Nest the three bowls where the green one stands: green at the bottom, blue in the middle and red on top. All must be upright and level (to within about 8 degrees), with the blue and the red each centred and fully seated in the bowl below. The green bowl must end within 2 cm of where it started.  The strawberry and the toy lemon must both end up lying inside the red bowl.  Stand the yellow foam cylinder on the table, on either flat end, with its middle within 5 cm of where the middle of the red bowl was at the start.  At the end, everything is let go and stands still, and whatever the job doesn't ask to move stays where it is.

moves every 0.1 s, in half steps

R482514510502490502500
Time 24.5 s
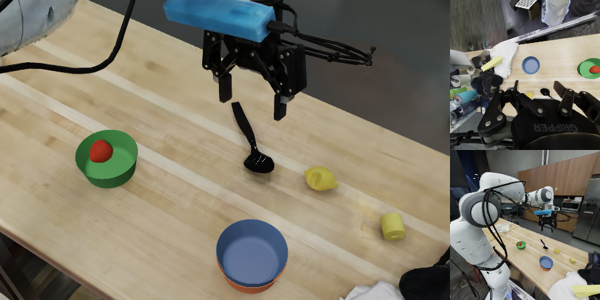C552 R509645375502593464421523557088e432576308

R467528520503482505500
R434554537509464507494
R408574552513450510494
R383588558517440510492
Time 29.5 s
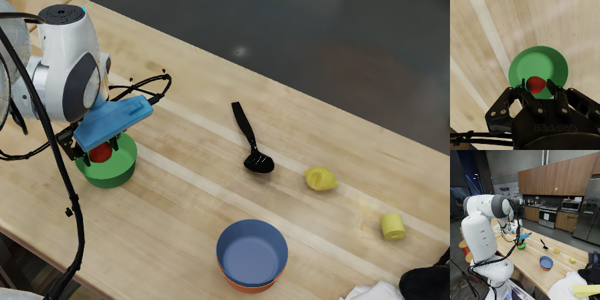C552 R439719414500600500422500437059e429579325

R504502503
R504500503
R504498503
R504498503
R504498503
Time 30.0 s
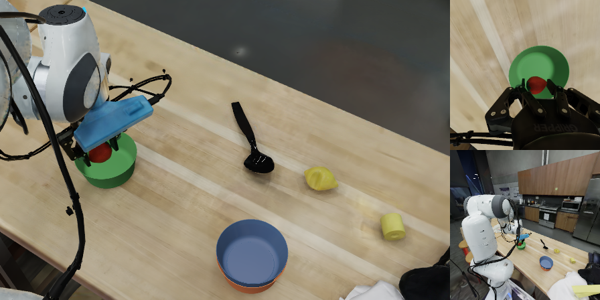C552 R439719414500600500422500437059e429579325

hold
hold
hold
hold
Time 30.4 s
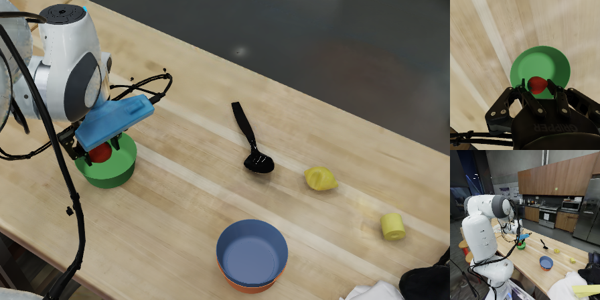C552 R440719415500600500423500437059e429579325

hold
hold
R498500498500500500460
R498500498500500500460
R498498498500500500460
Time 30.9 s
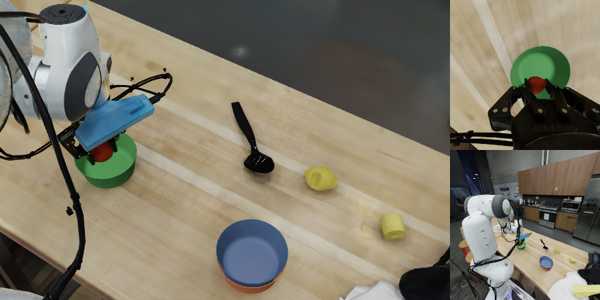C552 R440719415500600500423500437047e429579325

R498498498500500500460
R499480496500500500460
R499460496500500500460
R499428496500500500460
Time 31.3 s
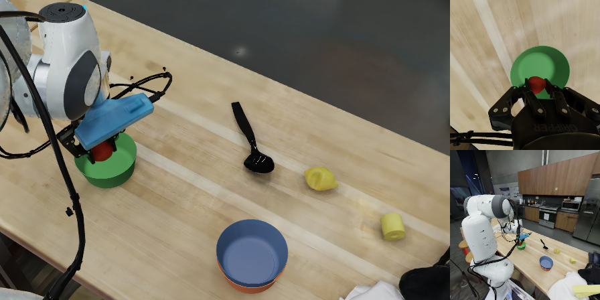C552 R439719415500600500423500437046e429579325

R499402496
R499402494
R499412492
R498442488
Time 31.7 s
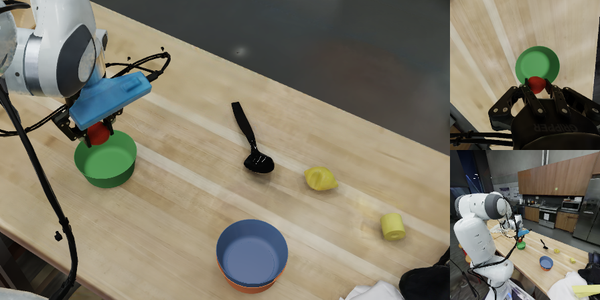C552 R440706416501600500423501436046e428577317

R498468488
R497484490
R497492490
R497494490
R497494492
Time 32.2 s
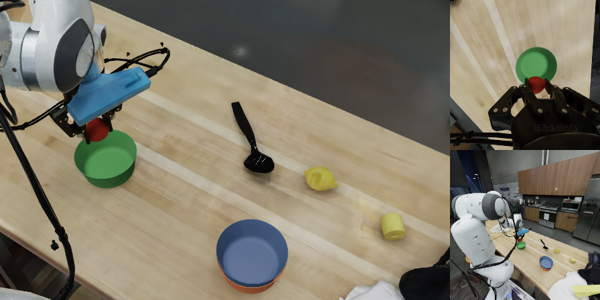C552 R440704415501600500423501437046e428577315

R497492492
R497492494
R497494495
R497496495
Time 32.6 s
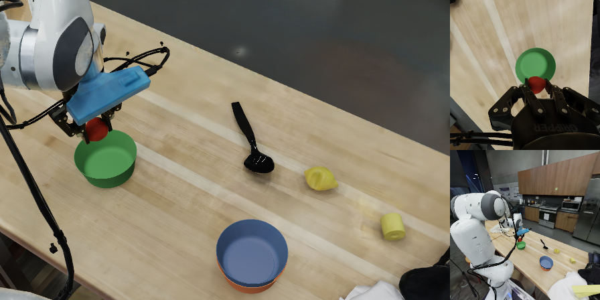C552 R440703415501600500423501437046e427577314

R497500495
R496502497
hold
hold
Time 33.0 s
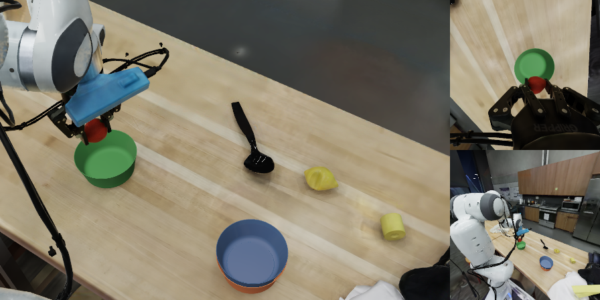C552 R439703414501600500423500437046e427577313

hold
hold
hold
R520500487500508500490
R538500471500518500490
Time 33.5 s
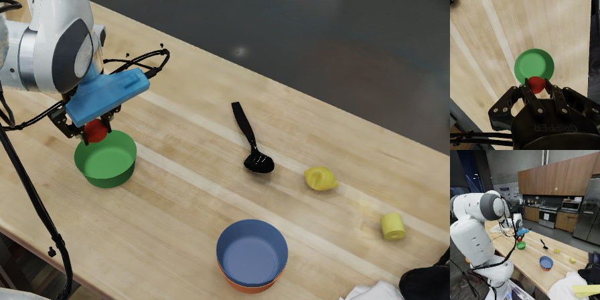C552 R439703414500600500422500437046e427577313

R571500439500536500490
R597498415500550500490
R616498393502560500490
R624496382502564498490
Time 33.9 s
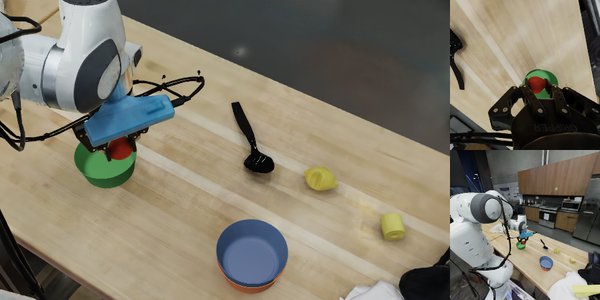C552 R454704402499600499409499458046e427576307

R606508396502562498490
R587520413503556496490
R558546444503536496490
R539566465501520494490
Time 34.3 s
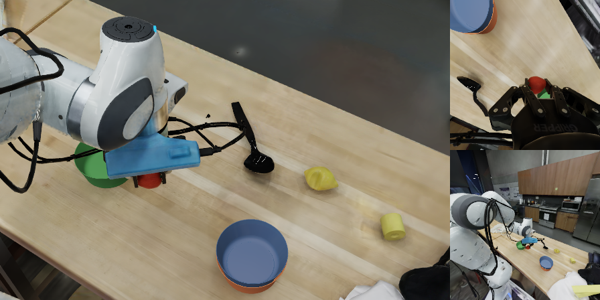C552 R466706390498600499402498481046e427576300

R523572483501510494490
R515570496499506496490
R514560504
R515552508
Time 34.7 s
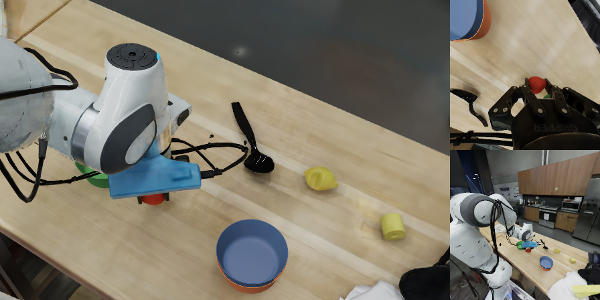C552 R468716387498600500401498484046e429576305

R515538510
R513528510
R511518510
R511512510
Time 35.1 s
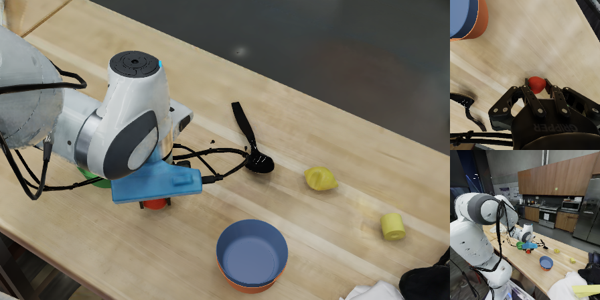C552 R468719387498600499401498484045e430576308

R511508510
R511508510
R509508509
R505506507
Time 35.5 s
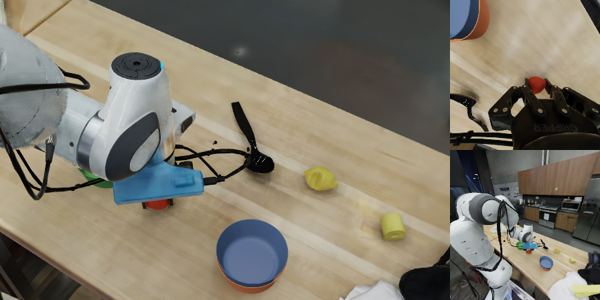C552 R469720387499600500401499485045e431576309

R501504506
R501500506
R499498504
hold
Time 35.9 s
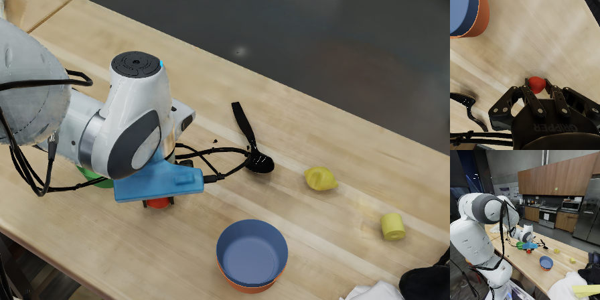C552 R469720388500600499401500485045e432576311

hold
hold
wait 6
R498498498500500500515
R498498498500500500515
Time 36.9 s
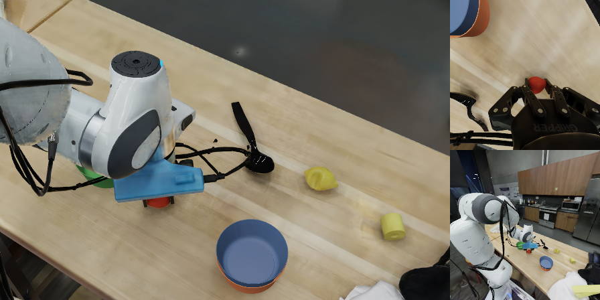C552 R469720388500600500401500485049e431576310

R498476498500500500515
R499452496500500500508
R501414496
R501384496
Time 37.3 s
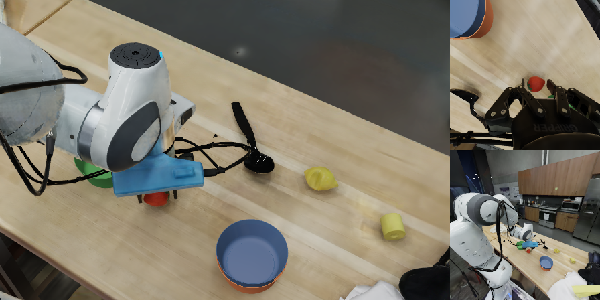C552 R469715388499600499401499485061e430576306

R510384487502504498500
R519396476503508496500
R539426455501522490491
R557450437498534486491
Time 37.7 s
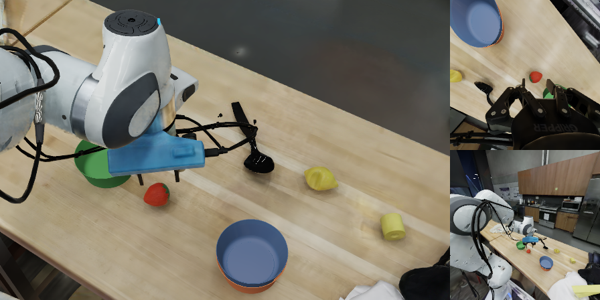C552 R473700386502600500400502491055e425577294

R581474412497548479483
R598490393495558475489
R598498389496560473483
R591498396498558473492
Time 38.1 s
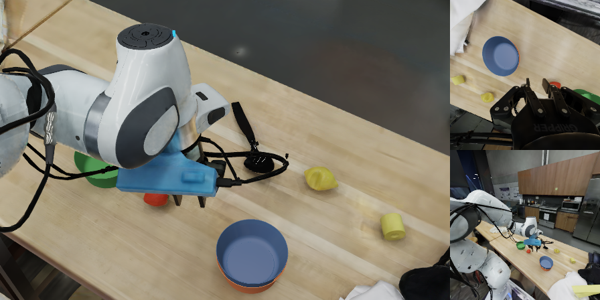C552 R488698372513599494403513519035e420578289

R570498421499546478490
R550498444503534482500
R527500469502520488500
R512500486503510492500
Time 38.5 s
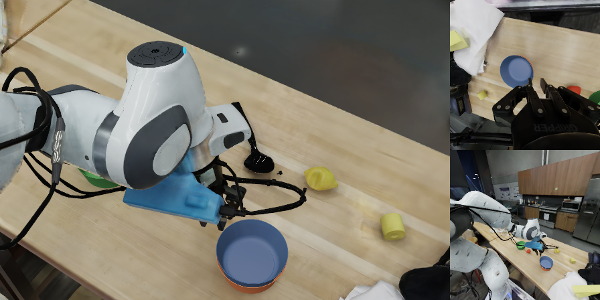C552 R496698363518598491409520535028e416578289

R503502496503504494500
hold
hold
hold
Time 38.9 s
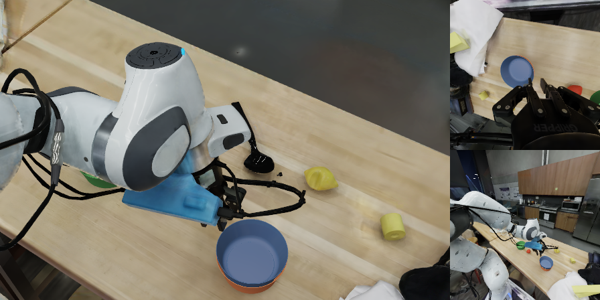C552 R496698363519598491409521537028e415578289

hold
hold
hold
hold
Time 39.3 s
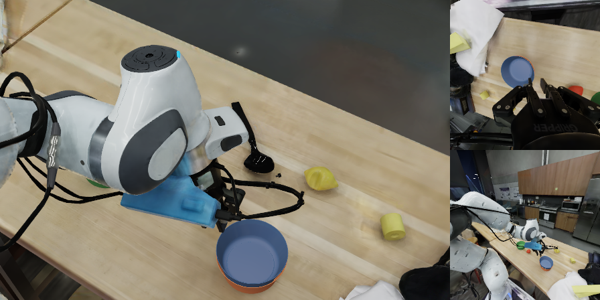C552 R496698363521598492410522537028e414578289

hold
hold
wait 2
R504522499
R506544497
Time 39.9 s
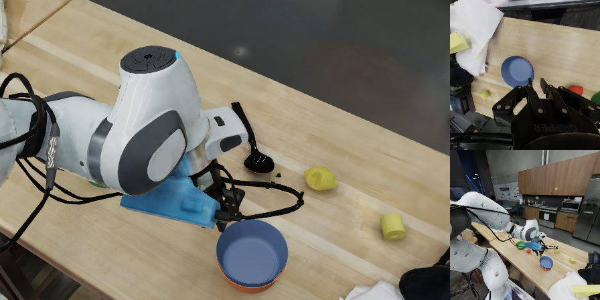C552 R496698363521597492410522537028e414578289

R509558495
R511564495
R510558497
R512548500
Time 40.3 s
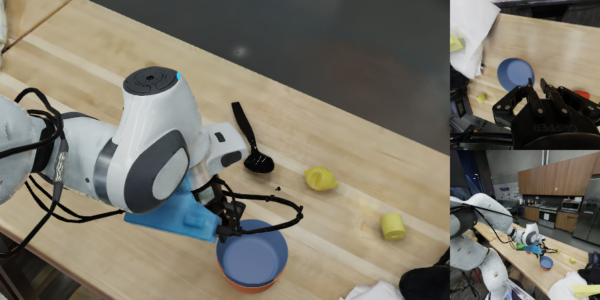C552 R497706362521597493410522536028e417577293

R512536502
R510524501
R508516501
R508510501
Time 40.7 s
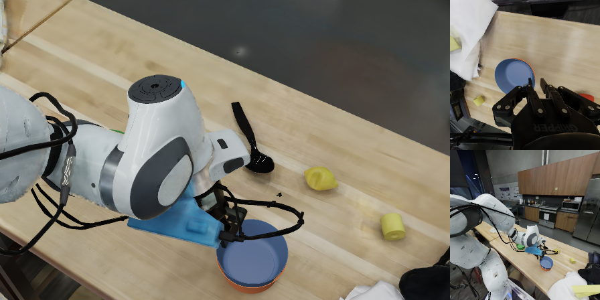C552 R497709361521598493410522536028e420577296

R508508503
R508508503
R506506503
R506504503
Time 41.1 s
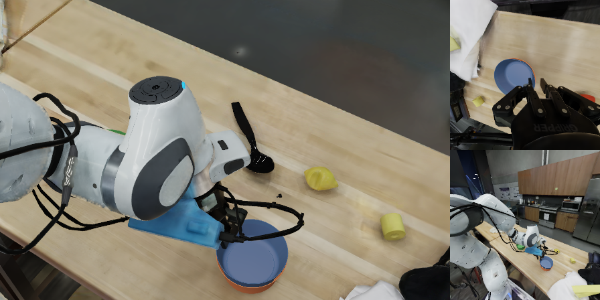C552 R497709361521598492410522537028e420577296

R506502503
R506500503
hold
hold
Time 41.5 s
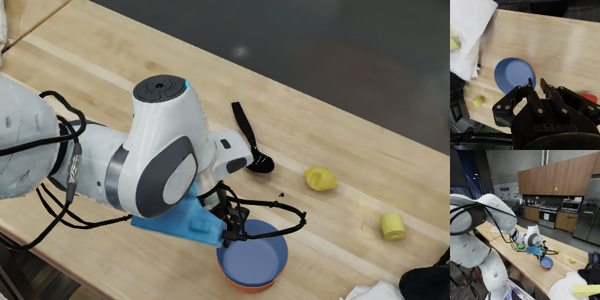C552 R498710362521598492410522537028e421576298

hold
hold
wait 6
R498498500500500500472
R498498498500500500472
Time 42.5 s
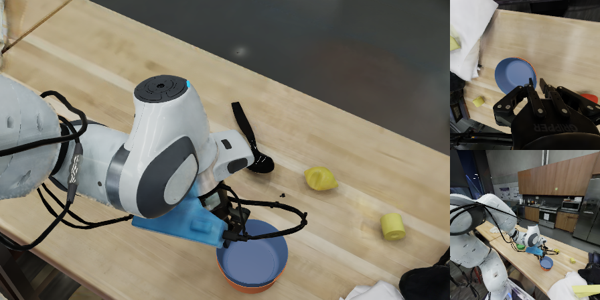C552 R498710362520598492410522537020e422576298

R498498498500500500476
R496498497500500500486
R496496499
R496496499
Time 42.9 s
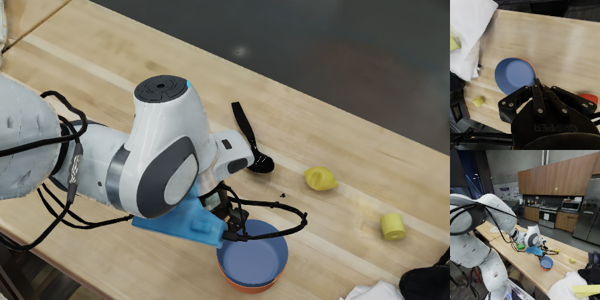C552 R498710362520598492410522537003e421576297

R496478499
R496460499
R496434497
R496414499
R492418501
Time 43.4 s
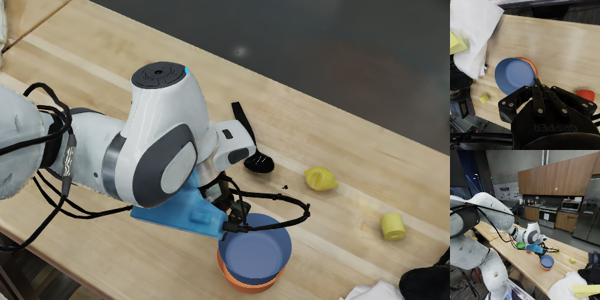C552 R499704361522597491410524538003e418577294

R490430503
R488456500501496504498
R488476500499496506498
R488490500499496506498
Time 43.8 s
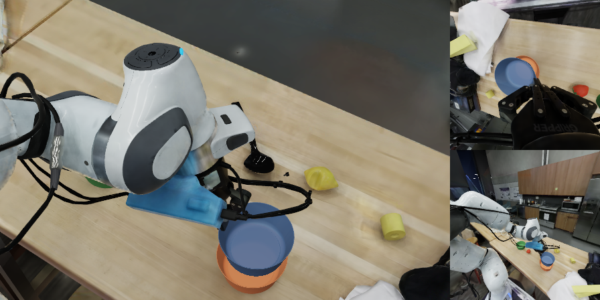C552 R499696361523597491411525538003e414579288

R488496502499496506498
R489496505499496506498
R489496505499496506498
R492496503501496506498
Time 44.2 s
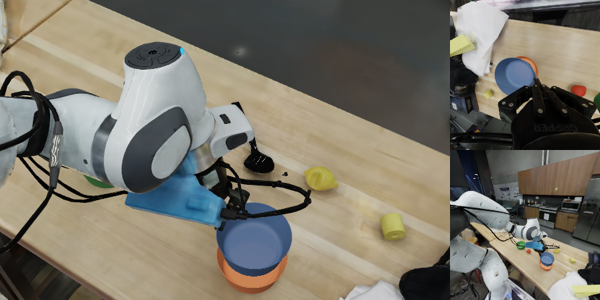C552 R499696361522597491410524537003e414579288

R495496503
R498496502
hold
hold
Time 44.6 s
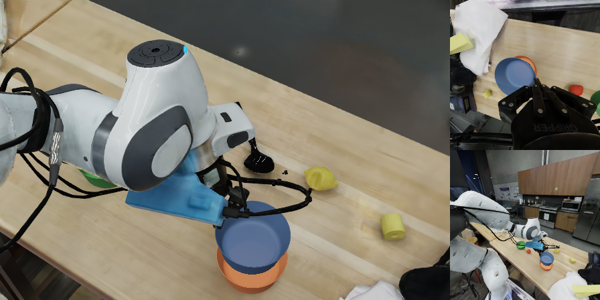C552 R498695362520598492409522536003e414579288

hold
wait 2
R480500515
R459500531
R423500558
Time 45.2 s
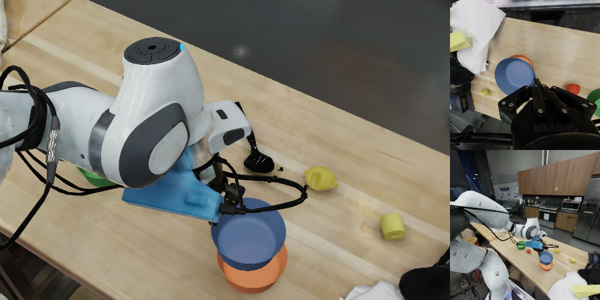C552 R495695364519598493409520535003e414579287

R396500580
R373500597499504496498
R364500606499506496498
R362500608499506496498
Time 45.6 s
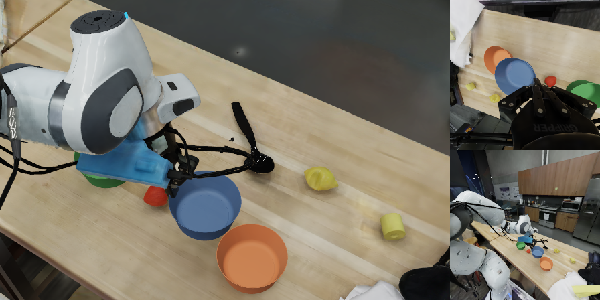C552 R476694378520598493408521534003e414579287

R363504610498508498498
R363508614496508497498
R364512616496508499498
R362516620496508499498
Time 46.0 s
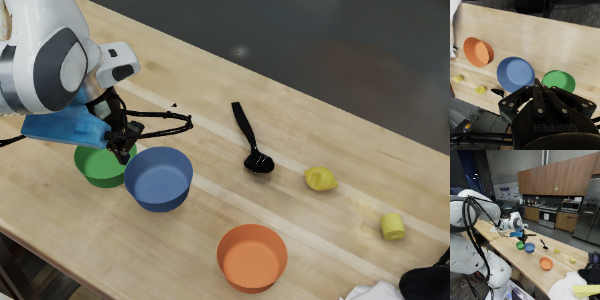C552 R455693394521598494409522534001e415578293

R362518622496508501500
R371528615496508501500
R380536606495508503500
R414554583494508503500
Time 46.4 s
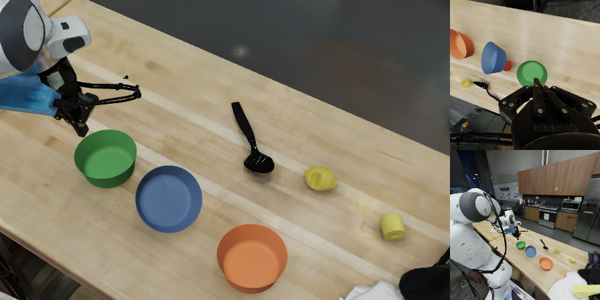C552 R435694409521598494409521534001e418577305

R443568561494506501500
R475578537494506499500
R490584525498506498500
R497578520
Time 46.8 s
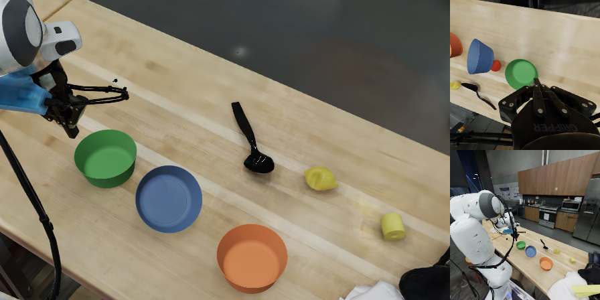C552 R430702413520598491409522535001e422577315

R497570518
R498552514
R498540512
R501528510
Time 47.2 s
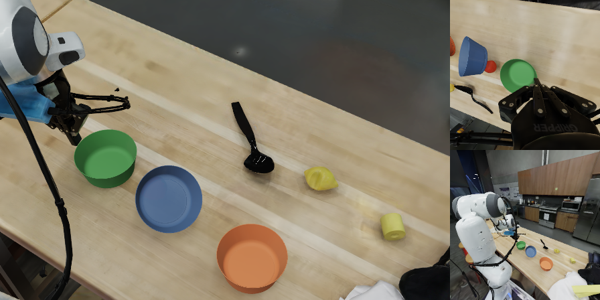C552 R430707414520598490409522535001e424578320

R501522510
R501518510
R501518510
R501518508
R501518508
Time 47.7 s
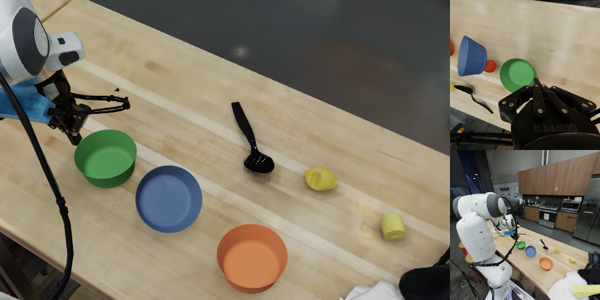C552 R430708414520598491409522535001e424578321

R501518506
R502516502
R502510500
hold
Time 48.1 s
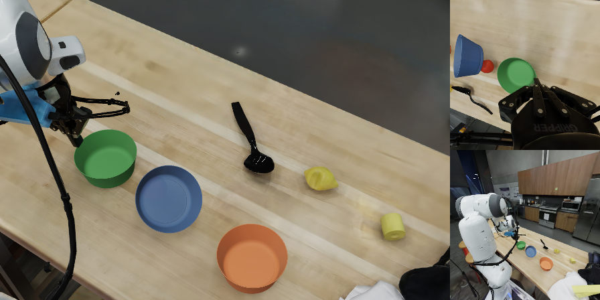C552 R430710415520598492410522537001e425578323

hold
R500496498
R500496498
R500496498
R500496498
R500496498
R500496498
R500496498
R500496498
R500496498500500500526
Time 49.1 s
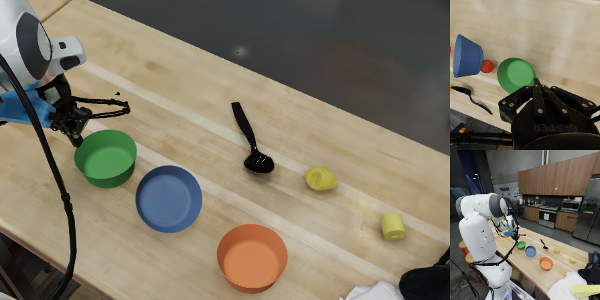C552 R430710415520598492410522537001e425578323

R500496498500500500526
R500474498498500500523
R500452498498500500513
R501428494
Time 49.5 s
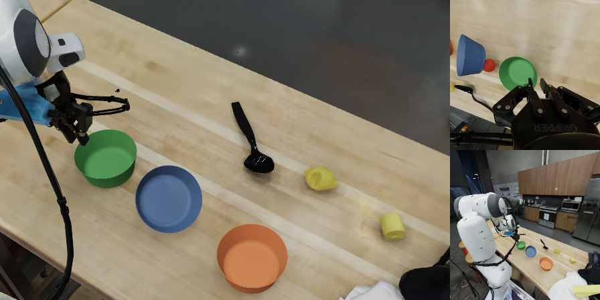C552 R430707415521597493410523538027e424578320

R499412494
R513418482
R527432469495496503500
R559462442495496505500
